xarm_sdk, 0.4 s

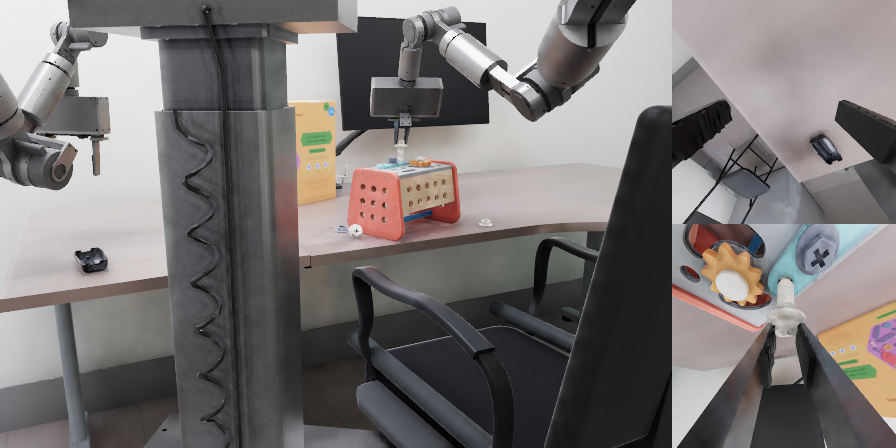R 686 -185 220, 54 11 -84, -17 99 2, 18. L 411 549 170, -2 2 -100, 4 -100 -2, 96. Camera -810 -273 369, 96 16 -24, 17 -99 -1
right.set_servo_cartesian([686.0, -185.4, 219.7, 178.8, 33.3, -170.9])
right.set_gripper_position(156)
left.set_servo_cartesian([411.0, 549.4, 170.1, -178.7, 1.1, 2.3])
left.set_gripper_position(849)

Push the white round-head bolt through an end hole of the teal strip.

right.set_servo_cartesian([686.3, -185.7, 215.6, 178.9, 33.2, -170.8])
right.set_gripper_position(0)
